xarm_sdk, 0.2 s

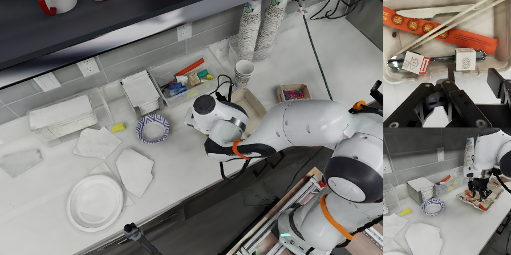R 478 33 93, 2 -22 -98, -96 28 -8, 47. Camera 173 421 1119, 34 -30 -89, -65 -76 1
arm.set_servo_cartesian([478.2, 33.0, 92.9, -175.4, -11.6, -107.5])
arm.set_gripper_position(454)

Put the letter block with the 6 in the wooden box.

arm.set_servo_cartesian([478.3, 28.8, 93.6, -175.0, -11.7, -107.1])
